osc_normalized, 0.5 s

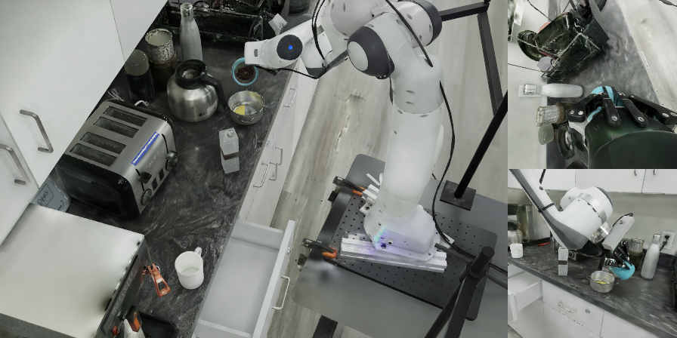R 577 -293 156, 52 -50 -69, -78 5 -63, 15. Camera -20 952 1315, 27 -56 -78, -90 -44 0

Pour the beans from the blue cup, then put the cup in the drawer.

[-0.067, 0.118, -0.006, -0.414, -0.237, 0.003, 1.00]
